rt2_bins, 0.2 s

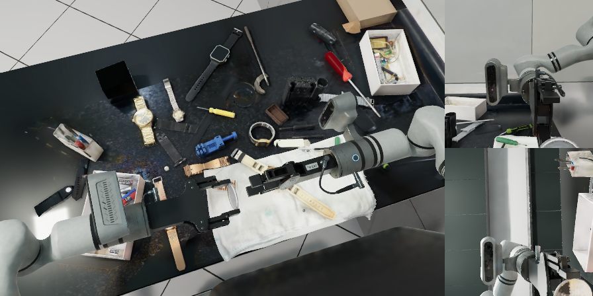R 247 -32 166, 1 100 0, 0 0 -100, 60. L 245 22 148, 0 -98 -20, -100 0 0, 48. Camera 130 65 703, 35 -11 -93, -29 -96 0

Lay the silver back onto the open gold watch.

0 128 133 128 128 128 128 7 128 129 131 119 129 128 72
